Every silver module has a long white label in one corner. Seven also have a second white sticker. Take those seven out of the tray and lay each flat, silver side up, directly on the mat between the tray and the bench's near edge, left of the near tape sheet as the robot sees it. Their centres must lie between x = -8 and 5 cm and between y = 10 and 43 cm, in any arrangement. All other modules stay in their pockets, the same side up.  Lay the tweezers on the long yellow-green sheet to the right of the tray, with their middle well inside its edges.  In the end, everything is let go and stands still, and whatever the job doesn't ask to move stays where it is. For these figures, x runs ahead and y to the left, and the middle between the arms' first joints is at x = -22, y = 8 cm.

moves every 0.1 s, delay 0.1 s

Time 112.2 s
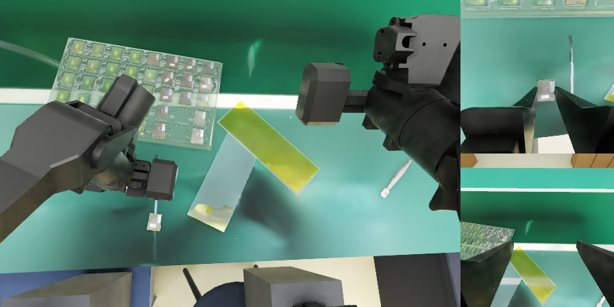C573 R555578305496564576600501504085 L472635274498600502599502488021

L480517468
L491522485
L498516496
L499508498
L500502500
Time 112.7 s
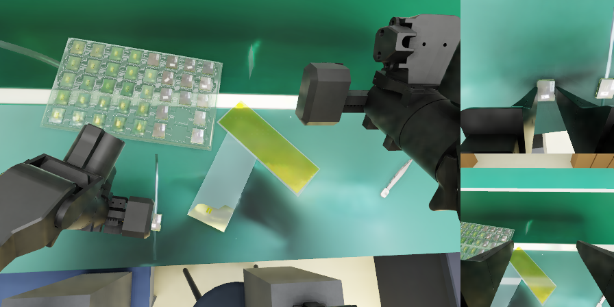C573 R555578305496564576600501504085 L465642262499600502599502488021

hold
hold
hold
L500501500500500500514
L500500500500500500513
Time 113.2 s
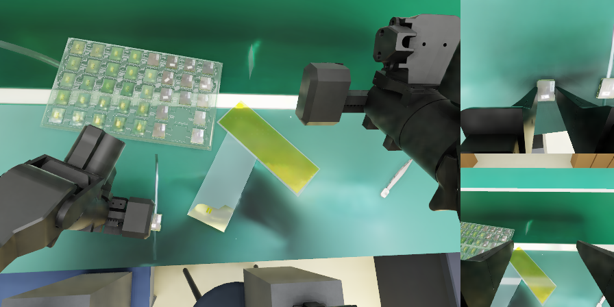C573 R555578305496564576600501504085 L465642262499600502599502488024

L500496499500500500507
L500492500
L506482516
L511473531502500500500
L518477549503500500500
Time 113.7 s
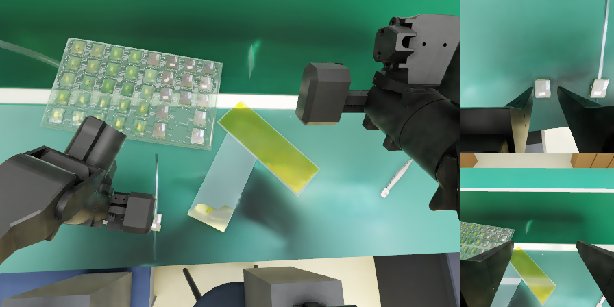C573 R555578305496564576600501504085 L467636268499600503599502488032

L521486559503500500500
L523494564503500499500
L523497564504500499500
L524500563504500500500
L523503563503500500500
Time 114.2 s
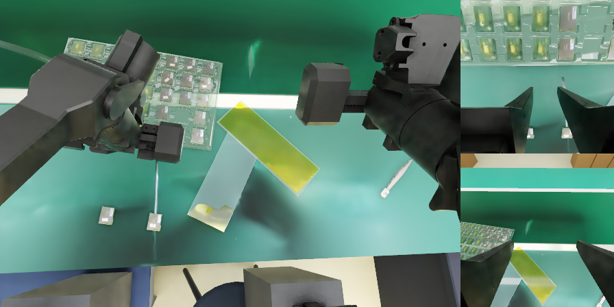C573 R555578305496564576600501504085 L477633295499600507599501488032

L522504561503500500500
L521506559503500500500
L517506545
L511505531
L505503514
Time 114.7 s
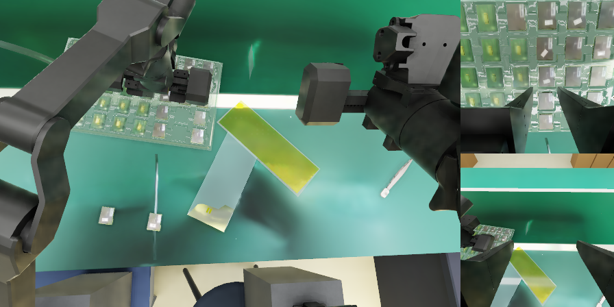C573 R555578305496564576600501504085 L487637322499599511599502488032

L503500505
hold
hold
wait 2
L499506501
L498512501
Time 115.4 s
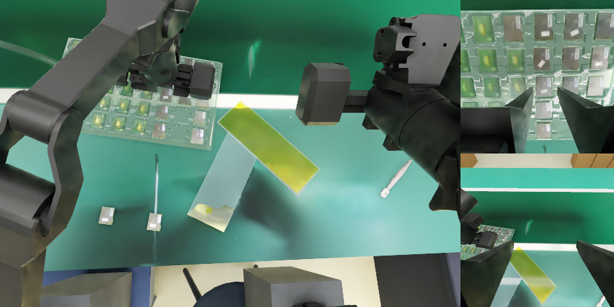C573 R555578305496564576600501504085 L488638324499599511599502488032

L498512500
L500508500
L501504500500499500485
L500501500500499500485
L499501500500500500494
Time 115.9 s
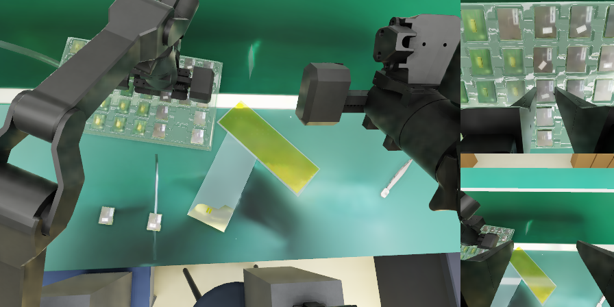C573 R555578305496564576600501504085 L488642324499599512599502488021

hold
L499502499
L499501499
L499491500500500500507
L500481500
L500484501
L501493501
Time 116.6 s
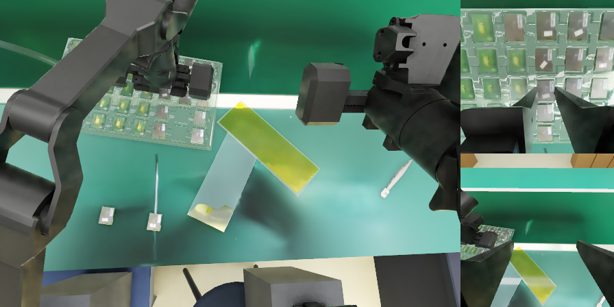C573 R555578305496564576600501504085 L488638324499599511599502489021

L501499501
hold
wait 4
L497499483
L494498465
L491499447
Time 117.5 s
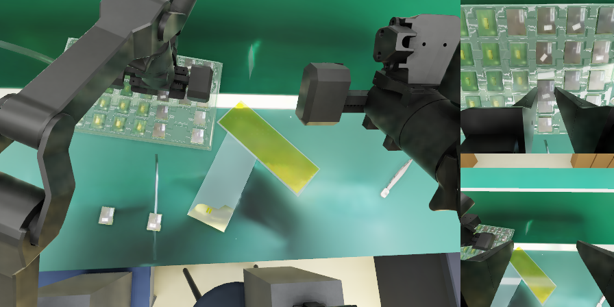C573 R555578305496564576600501504085 L487637320499599511599502488021

L489498438
L487499433
L487500432
L487500433
L487502434
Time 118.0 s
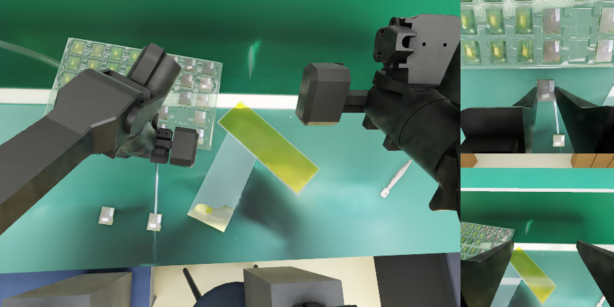C573 R555578305496564576600501504085 L480635285499599512599502488021

L488505436
L488508438
L492517459
L496523480
L499517494
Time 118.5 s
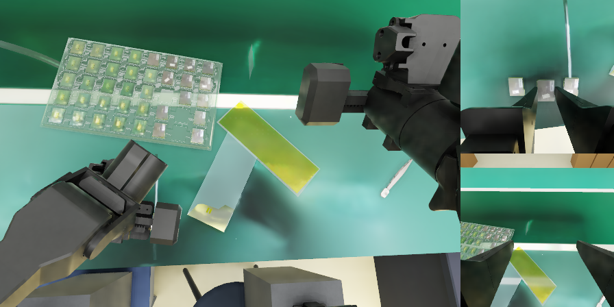C573 R555578305496564576600501504085 L476639261499599512599502488021

L500508499
L500502500
hold
hold
hold
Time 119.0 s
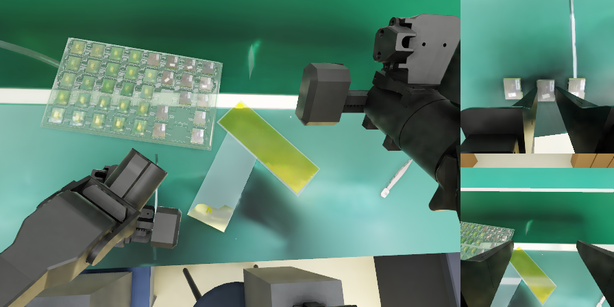C573 R555578305496564576600501504085 L476642261499599513599502488021

L500500500500500500514
L500500500500500500513
L500496500500500500507
L499492500
L507482515502500500500
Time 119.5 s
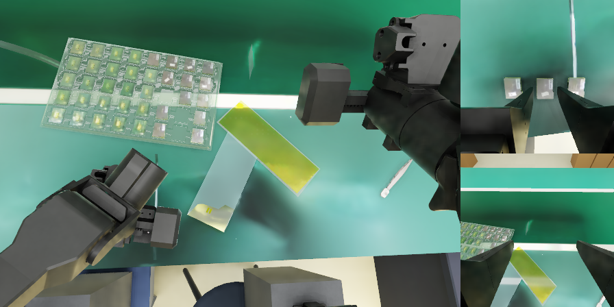C573 R555578305496564576600501504085 L475641261499599512599502488032

L513475530505500499500
L521479547507500499500
L525487556507500499500
L527494560507500500500
L527496561507500500500
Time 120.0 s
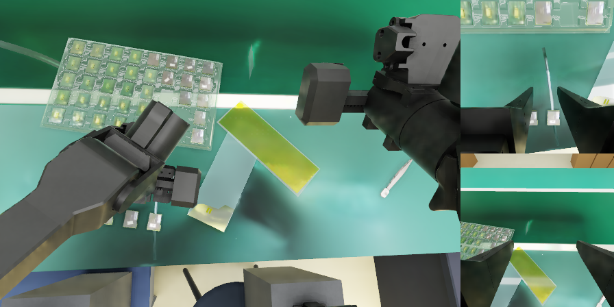C573 R555578305496564576600501504085 L484634280500598521599502489032

L527499561507500499500
L528499561508501499500
L527502561508501499500
L527503561507500499500
L526504558507500499500
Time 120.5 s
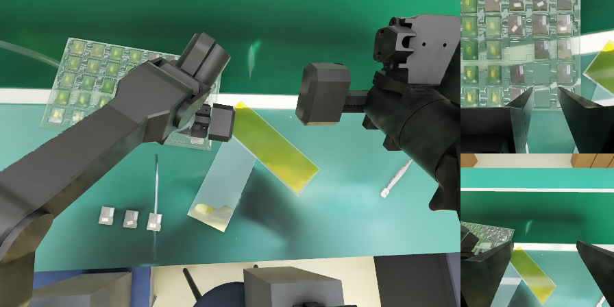C573 R555578305496564576600501504085 L499635310501595533599502489032

L525505556507500500500
L519505541504500500500
L513505529
L507503514
L502501505
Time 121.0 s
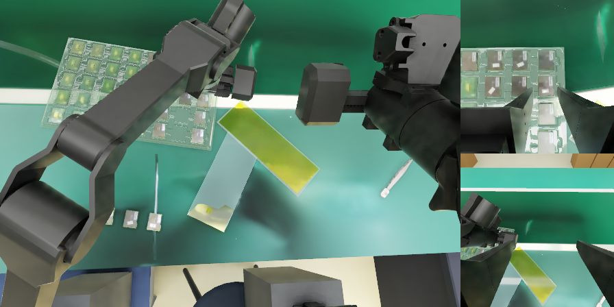C573 R555578305496564576600501504085 L508639331502592539599503489032

hold
hold
L502505500502500500500
L502509501
L501510500
L500506500
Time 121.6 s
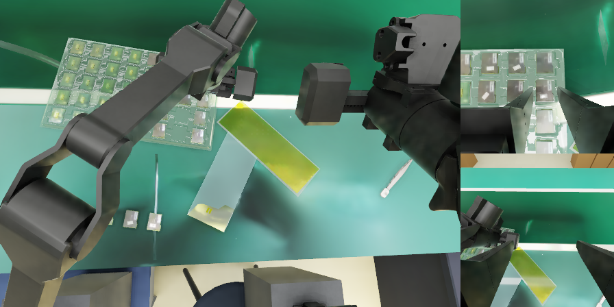C573 R555578305496564576600501504085 L509641332502591541599503489032

L500503500501500500485
L500503500500500500485
L499503499500500500494
hold
L498502500
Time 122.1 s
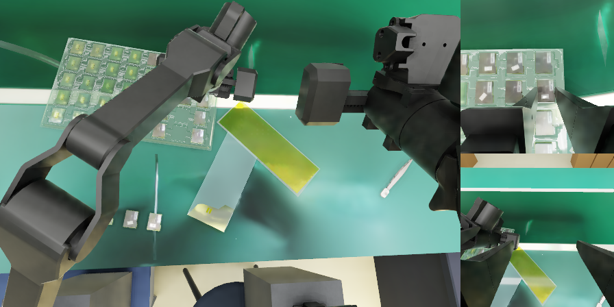C573 R555578305496564576600501504085 L509642332503591542599502489021

L499503500
L499492499499500500507
L499482500
L500484500
L502490501
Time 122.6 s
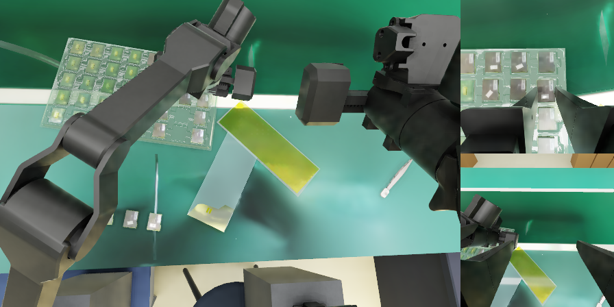C573 R555578305496564576600501504085 L508639332501592540599503490021

L502498500
L502498501
L501498501
L501498500
hold
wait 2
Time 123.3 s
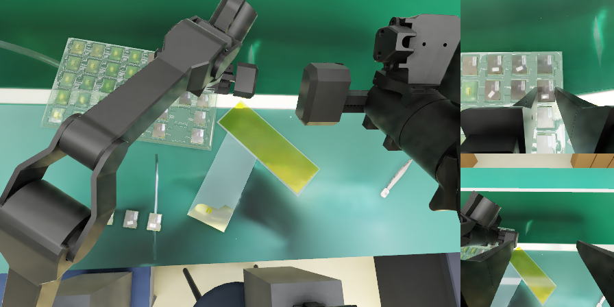C573 R555578305496564576600501504085 L509638332502591541599503489021

hold
L495499483
L489498466
L484499448
L480498439
L477500434
L478499434
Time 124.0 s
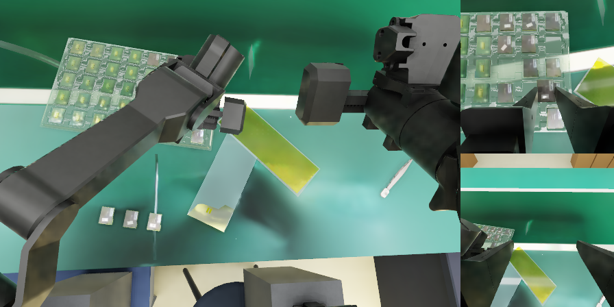C573 R555578305496564576600501504085 L501636310502591541599503489021

L478500435
L479501435
L479506436
L479510438
L486517459
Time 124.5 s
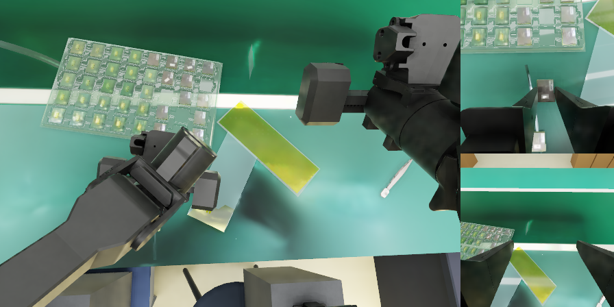C573 R555578305496564576600501504085 L489636275502591542599503489021

L493523480
L498516494
L499509498
L500503500
hold
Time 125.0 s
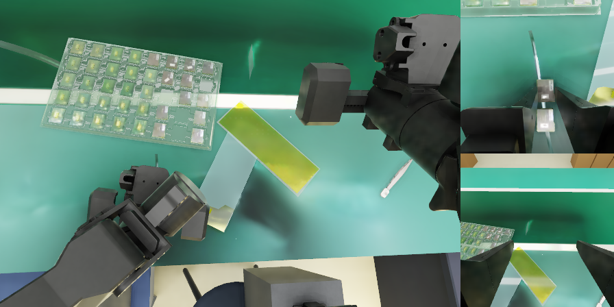C573 R555578305496564576600501504085 L487642269502591542599503489021

hold
hold
L500500500500500501514
L500499501500500500513
L500495500500500500507
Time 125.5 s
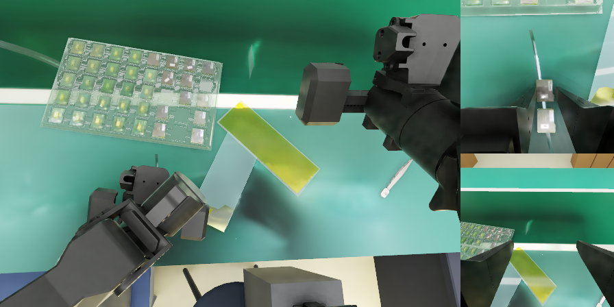C573 R555578305496564576600501504085 L487642269502591542599503489032

L500492500
L501482516499500500500
L500474532498500500500
L501477550497500500500
L501487560496500500500
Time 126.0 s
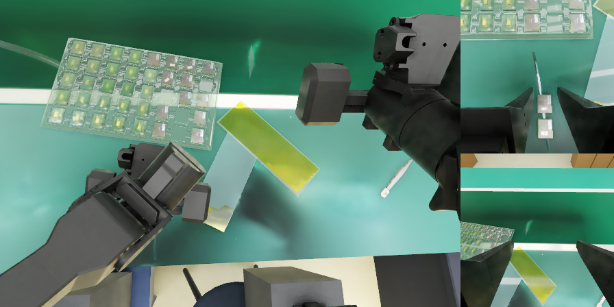C573 R555578305496564576600501504085 L488634281502592539599503489032

L501494566496500501500
L500498566496500501500
L501501566496500500500
L502503565495501500500
L501504564496501500500
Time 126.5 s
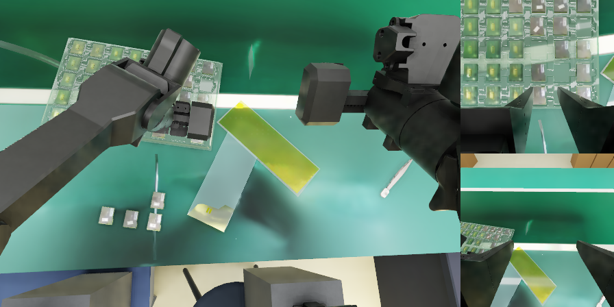C573 R555578305496564576600501504085 L488634311501594533599502490032

L501505561496500501500
L501506545
L501505531
L500504515
L500501505
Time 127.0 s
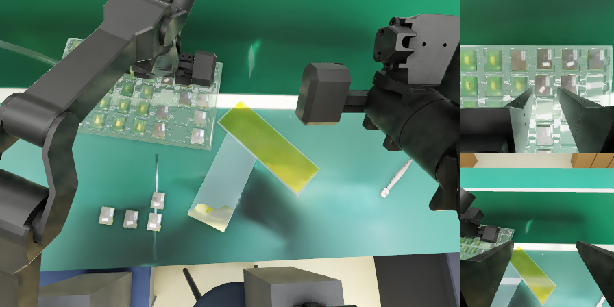C573 R555578305496564576600501504085 L489638334500596529599503490032

hold
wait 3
L501508499
L500514499500501500500
L500513499
L500508499
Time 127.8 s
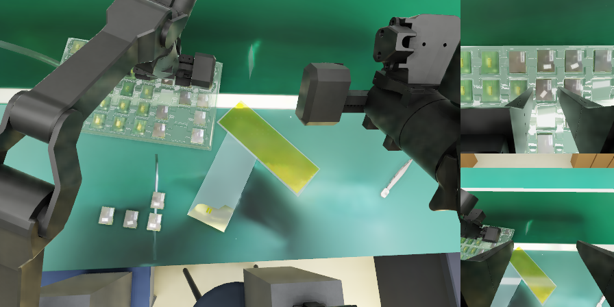C573 R555578305496564576600501504085 L489641334500596528599503489032

L499503500499500500485
L500502499499500500485
L499501500500499500494
L500502499
hold
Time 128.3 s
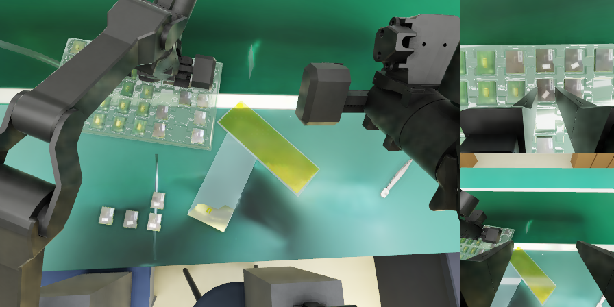C573 R555578305496564576600501504085 L489642334501596528599502489021

hold
L500491499500500500507
L500481499
L500485501
L501492501
hold
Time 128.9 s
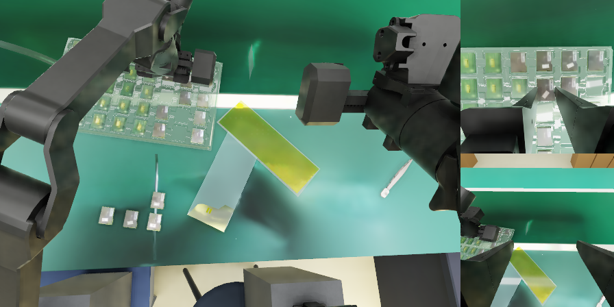C573 R555578305496564576600501504085 L489638334501596528599502489021

hold
L501498501
L500498501
hold
hold
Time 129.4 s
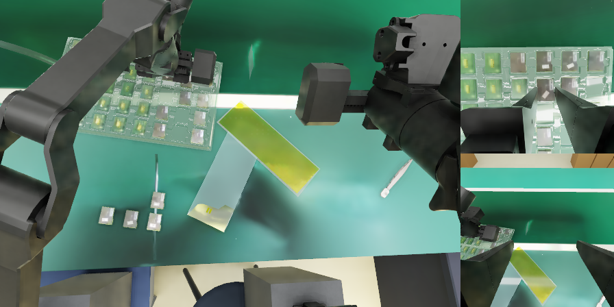C573 R555578305496564576600501504085 L489637334501596528599502489021

hold
L497499483
L493500466
L491500447
L488499438
L488499433
L488499433
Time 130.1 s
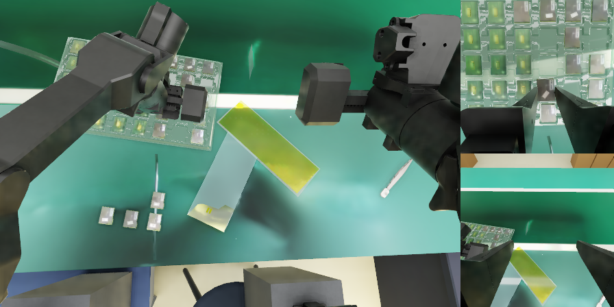C573 R555578305496564576600501504085 L485636312501596528599502489021

L487500434
L487501434
L488505436
L488509438
L492516460
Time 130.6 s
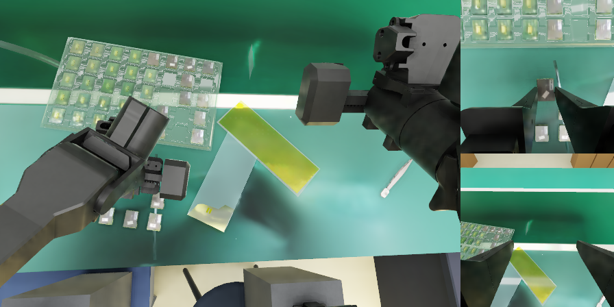C573 R555578305496564576600501504085 L478636279501596529599502489021

L496522481
L499516495
L500508499
L500502501
hold
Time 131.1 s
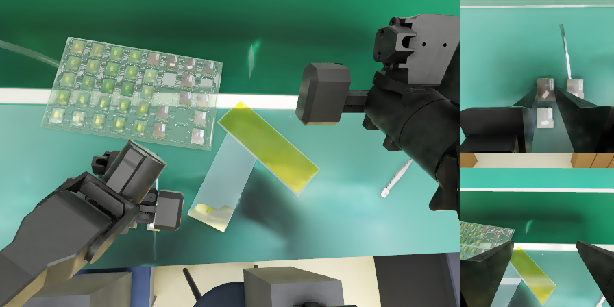C573 R555578305496564576600501504085 L477642271501596529599502489021

hold
hold
hold
L500500499500500500514
L500500499500500500513
L500496500500500500507
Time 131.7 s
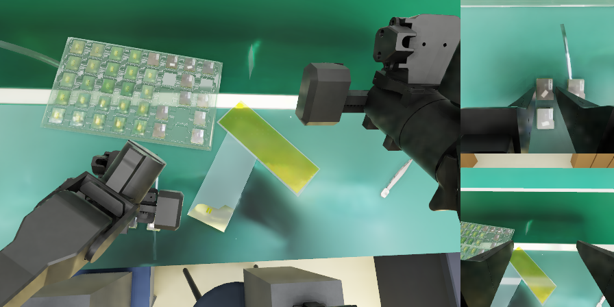C573 R555578305496564576600501504085 L477642271501596529599502489032

L500492501
L506481520502500500500
L512473538504500500500
L518477558506500499500
L521487567506500499500
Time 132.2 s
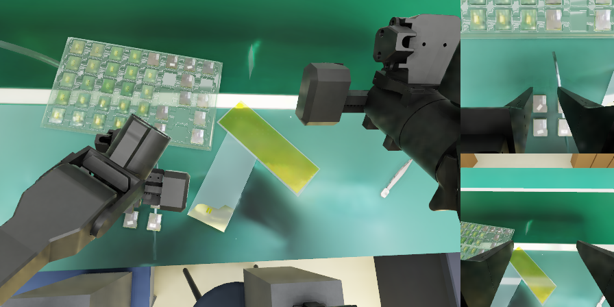C573 R555578305496564576600501504085 L480635281501595532599502489032

L522494572506500500500
L522496572507500500500
L522500572507500499500
L523501572506500499500
L522504571506500500500
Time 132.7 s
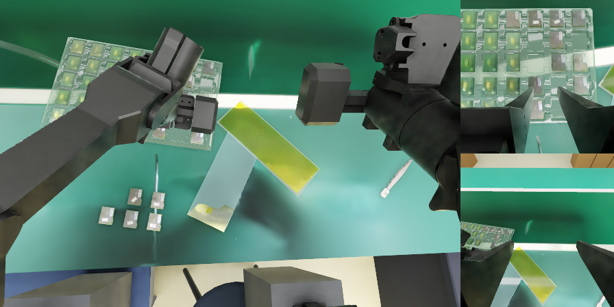C573 R555578305496564576600501504085 L493635320503591542599502489032

L522505569506500500500
L516505553504500499500
L512505537
L506503518
L501500506
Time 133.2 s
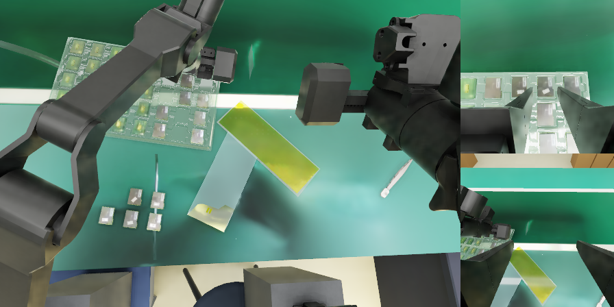C573 R555578305496564576600501504085 L500639342503589546599502489032

hold
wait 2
L500504500501499500500
L500509501
L500509501
L499507501
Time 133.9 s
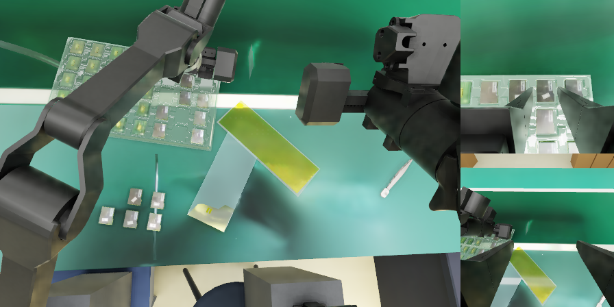C573 R555578305496564576600501504085 L500641343503588547599502490032

L500503500500500500485
L500501500500499501485
L500501500500499501494
hold
L499502500
